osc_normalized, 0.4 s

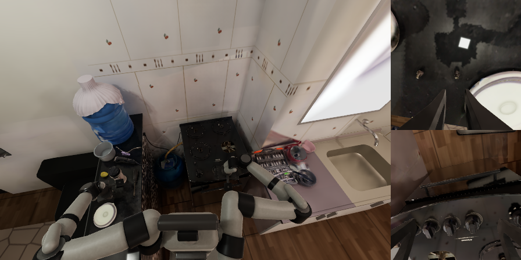R 312 -204 174, 1 -5 -100, 6 100 -5, 89. L 223 473 186, 0 1 -100, -91 -41 -1, 20. Camera -104 -34 1159, 63 1 -77, -2 -100 -3

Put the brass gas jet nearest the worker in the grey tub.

[0.000, 0.000, 0.000, 0.000, 0.000, 0.000, -0.99, 0.026, -0.032, -0.086, 0.000, 0.000, 0.000, 0.51]
